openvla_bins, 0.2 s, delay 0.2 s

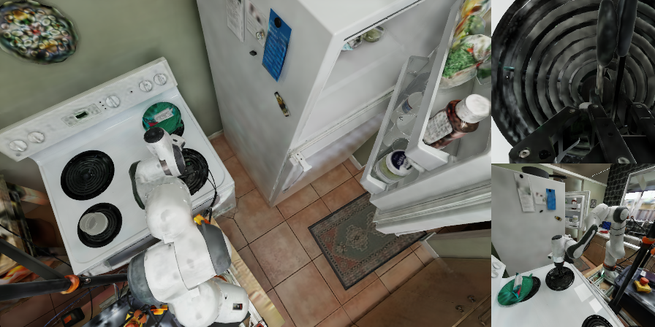R -304 34 1104, 0 38 92, -94 30 -13, 22. Camera 1073, 0 -35 -94

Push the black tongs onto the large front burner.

128 128 128 128 128 128 0
